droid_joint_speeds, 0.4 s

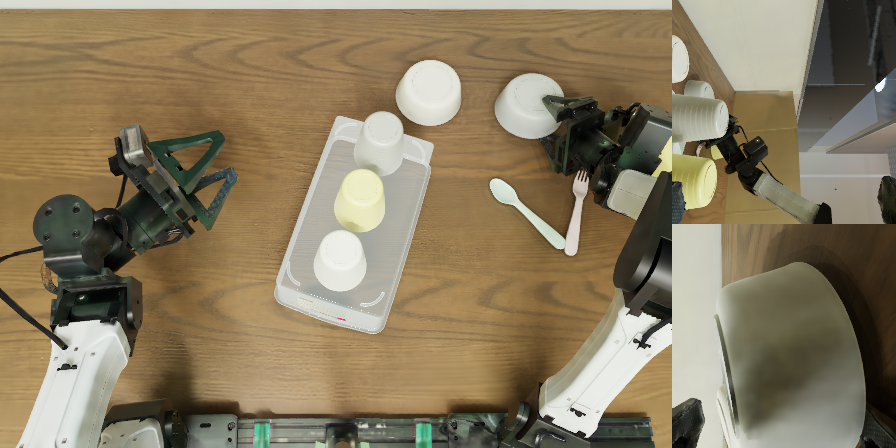R joints -23 125 67 19 -42 61, 508 -352 45, 79 38 -48, -44 -20 -88, 72. L joints 6 63 28 35 54 -91, 322 146 280, 67 -74 -1, 2 0 100, 92. Camera 35 16 889, 32 -1 -95, 0 -100 1

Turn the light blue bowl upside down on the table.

[0.00, 0.00, 0.01, -0.01, 0.00, 0.00, 0.23, 0.00, 0.00, 0.00, 0.00, 0.00, 0.00, 0.00]
